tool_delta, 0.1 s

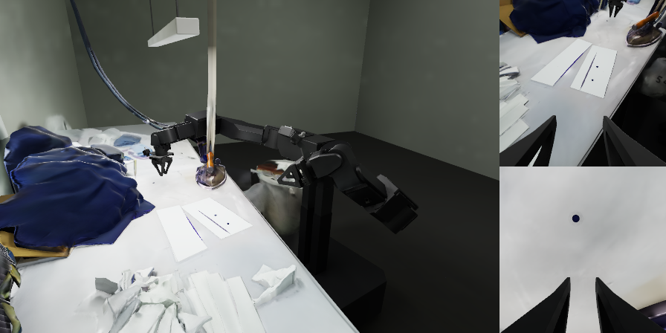R -409 525 1350, -1 100 -3, 43 3 90, 26. L 102 334 820, -74 51 44, 52 0 86, 50. Base. Camera 585, 0 34 94, 100 0 0

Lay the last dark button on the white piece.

R514500503500500502502 L500500500500500500501
